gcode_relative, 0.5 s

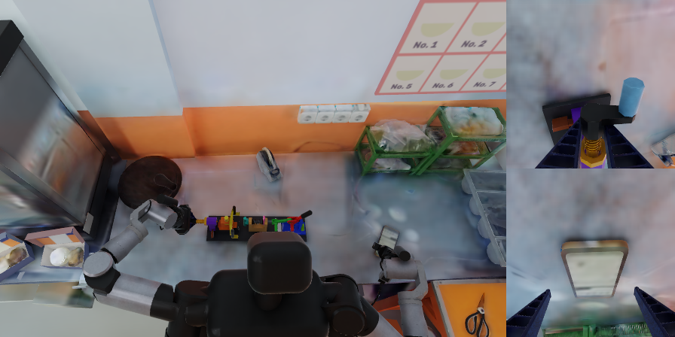R 230 -575 56, 39 -27 -88, 54 84 -2, 90. L 389 287 99, 26 -23 -94, 96 -5 27, 24. Camera -100 49 1320, 53 -3 -85, -5 -100 1

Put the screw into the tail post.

T1 G91 G1 X0.0 Y0.0 Z0.0 A0.0 B0.0 C0.0 S91.0
T2 G91 G1 X-0.3 Y-7.4 Z0.1 A0.0 B0.0 C0.0 S0.0
